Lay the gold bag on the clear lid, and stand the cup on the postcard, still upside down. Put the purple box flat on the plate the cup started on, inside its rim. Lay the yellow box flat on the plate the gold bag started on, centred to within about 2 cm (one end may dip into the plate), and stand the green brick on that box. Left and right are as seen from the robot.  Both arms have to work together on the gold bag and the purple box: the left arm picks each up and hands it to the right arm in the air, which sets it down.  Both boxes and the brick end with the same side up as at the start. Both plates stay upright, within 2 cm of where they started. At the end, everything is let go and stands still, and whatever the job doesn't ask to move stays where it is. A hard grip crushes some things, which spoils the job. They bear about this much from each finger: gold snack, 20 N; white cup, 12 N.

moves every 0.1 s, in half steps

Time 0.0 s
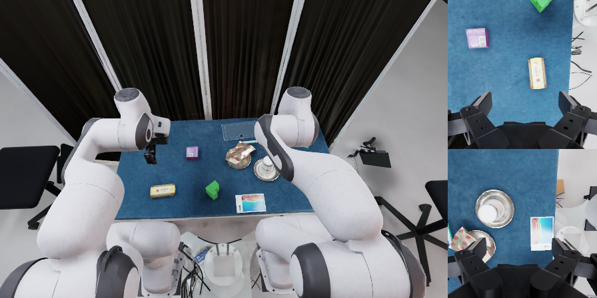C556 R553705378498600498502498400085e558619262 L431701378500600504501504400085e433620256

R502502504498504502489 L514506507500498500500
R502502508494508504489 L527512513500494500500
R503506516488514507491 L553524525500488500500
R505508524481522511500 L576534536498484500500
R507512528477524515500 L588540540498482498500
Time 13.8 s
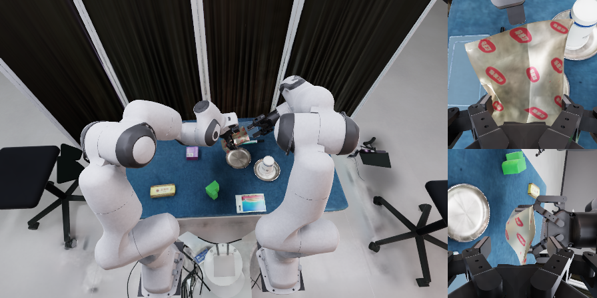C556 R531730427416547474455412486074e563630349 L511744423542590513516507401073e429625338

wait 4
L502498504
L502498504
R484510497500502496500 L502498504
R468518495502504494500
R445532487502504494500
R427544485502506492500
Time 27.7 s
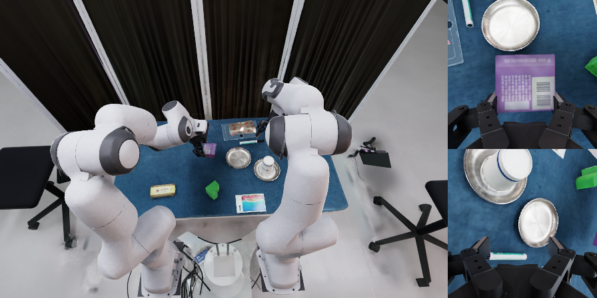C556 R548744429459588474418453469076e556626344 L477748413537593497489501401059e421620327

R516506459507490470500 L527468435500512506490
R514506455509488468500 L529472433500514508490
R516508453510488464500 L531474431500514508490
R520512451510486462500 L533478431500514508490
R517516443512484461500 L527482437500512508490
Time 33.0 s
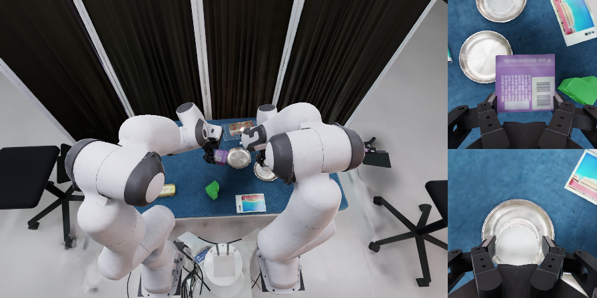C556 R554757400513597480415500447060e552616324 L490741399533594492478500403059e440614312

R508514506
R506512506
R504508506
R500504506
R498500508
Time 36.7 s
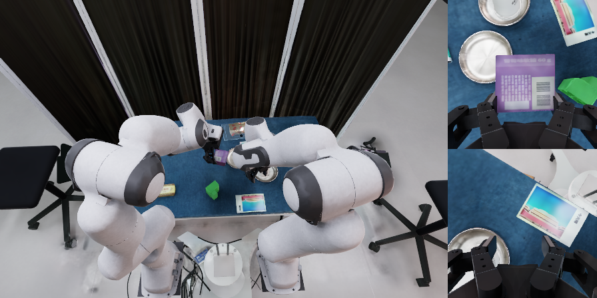C556 R539750373514597478416500445060e558611301 L490741399533594492478500403059e440614312

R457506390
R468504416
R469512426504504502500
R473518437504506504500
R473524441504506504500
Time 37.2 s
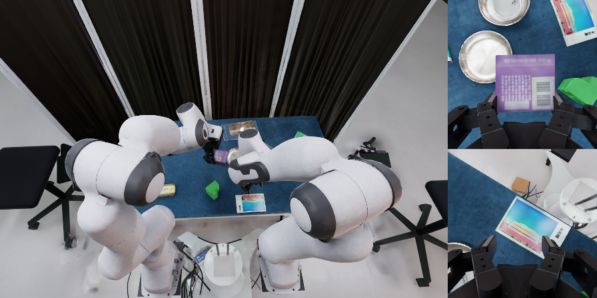C556 R534752361515597478417500445060e560611294 L490741399533594492478500403059e440614312

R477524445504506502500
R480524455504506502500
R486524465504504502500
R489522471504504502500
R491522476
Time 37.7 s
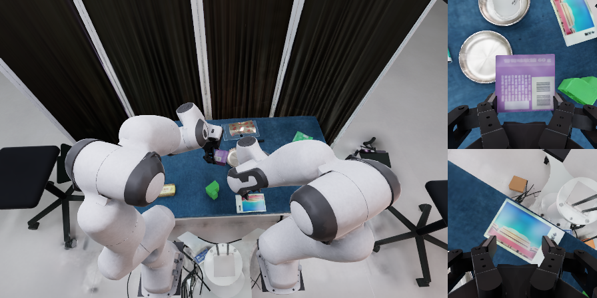C556 R532756357514597480417500444060e559611294 L490741399533594492478500403059e440614312

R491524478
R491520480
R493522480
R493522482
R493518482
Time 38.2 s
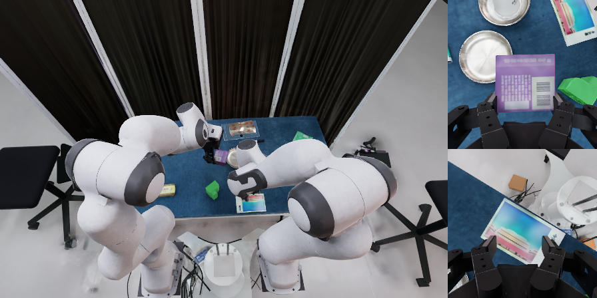C556 R532759356514597480417500444060e559611296 L490741399533594492478500403059e440614312

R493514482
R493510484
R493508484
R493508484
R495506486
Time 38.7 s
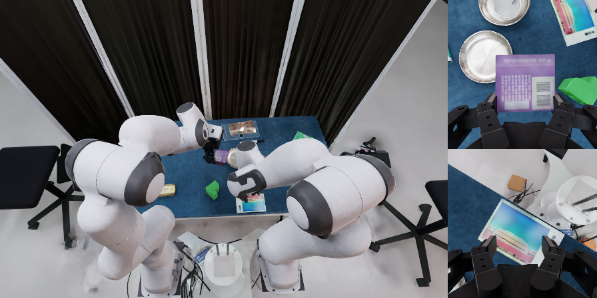C556 R531760355513597480416500446060e558611297 L490741399533594492478500403059e440614312

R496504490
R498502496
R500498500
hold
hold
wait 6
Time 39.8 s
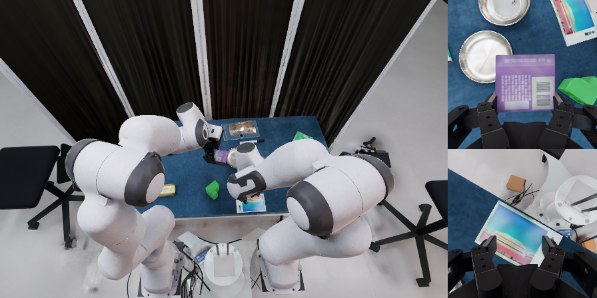C556 R531761353513597480416500446060e558611297 L490741399533594492478500403059e440614312

R504488510500500500516
R507478518500500500516
R516454539498500500514
R527432557498500500505
R540418580
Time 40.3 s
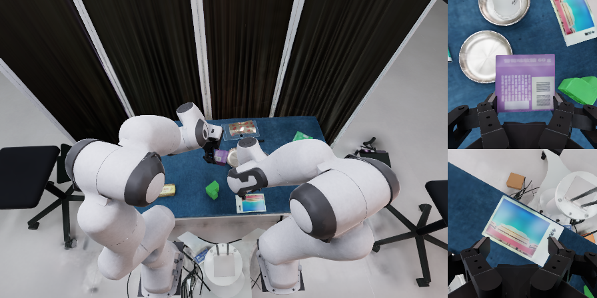C556 R531755359511597481415500448076e560611295 L490741399533594492478500403059e440614312

R550414596
R555434599496496496500
R556456597496496494500
R552478587494494492500
R552498587492494492500
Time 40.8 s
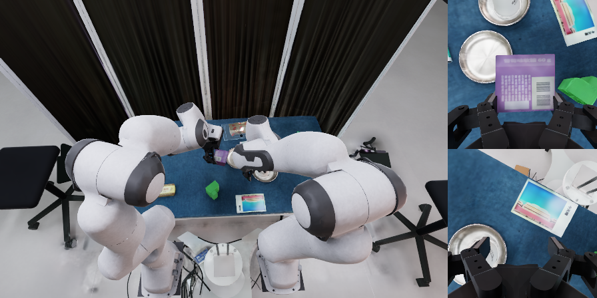C556 R537744376509598483414499450076e561612295 L490741399533594492478500403059e440614312

R552510589490494492500
R550514588490494492500
R541516568490494492500
R537520560490494492500
R534524550490494492500
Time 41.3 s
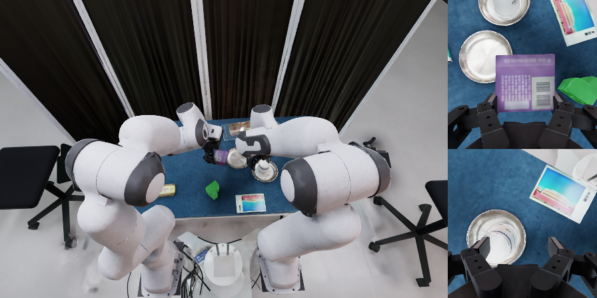C556 R543744389509598483414499450076e557612306 L490741399533594492478500403059e440614312

R532524546490494492500
R530522543492494494500
R528520539492494494500
R525518531494494494500
R523518527494494494500
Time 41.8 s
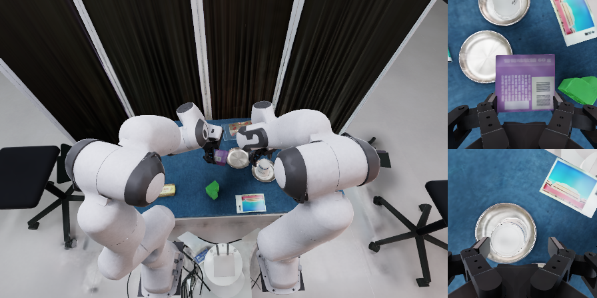C556 R545747395510598481414499450076e555613313 L490741399533594492478500403059e440614312

R521520523494494496500
R521520523494494496500
R521522523494494496500
R519522521496494496500
R515518517496494496500
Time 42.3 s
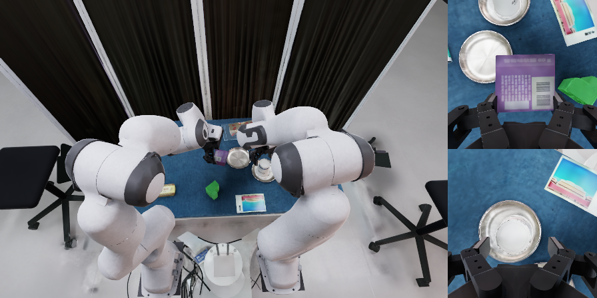C556 R547748397511597480414500449076e554614316 L490741399533594492478500403059e440614312

R513516515496494496500
R511514513498494498500
R512512511498494498500
R512512511
R512512509
